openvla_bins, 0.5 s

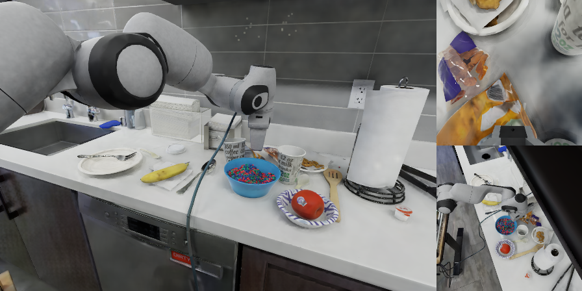R 148 -1 818, 4 85 53, -22 53 -82, 0. Camera 400, 1 -92 -38

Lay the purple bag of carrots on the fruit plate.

159 106 137 172 165 105 131
